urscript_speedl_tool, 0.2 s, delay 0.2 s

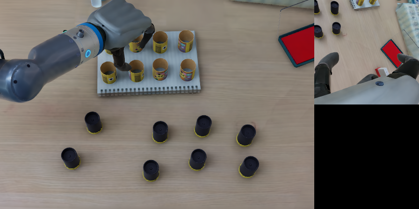R 329 675 313, -47 74 48, 34 -35 87, 96, tips 18 24 131, 16 154 144, 1 82 87, -17 76 79, -36 79 73. L -35 787 451, 33 93 -18, 49 0 87, 45, tips 12 46 144, 14 127 145, 21 79 98, 37 78 84, 54 84 80. Camera 879, 1 91 41, 100 -1 0

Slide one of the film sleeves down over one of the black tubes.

speedl(in_tool([0.000, 0.000, 0.000, 0.00, 0.00, 0.00]), a=5) # right
rq_move(0) # right
set_thumb([0.000, 0.000, 0.000]) # right
set_index([0.000, 0.000, 0.000]) # right
set_middle([0.000, 0.000, 0.000]) # right
set_ring([0.000, 0.000, 0.000]) # right
set_little([0.000, 0.000, 0.000]) # right
speedl(in_tool([0.014, 0.003, 0.028, 0.00, 0.00, 0.00]), a=5) # left
rq_move(117) # left
set_thumb([0.000, 0.000, 0.000]) # left
set_index([0.000, 0.000, 0.000]) # left
set_middle([0.000, 0.000, 0.000]) # left
set_ring([0.000, 0.000, 0.000]) # left
set_little([0.000, 0.000, 0.000]) # left
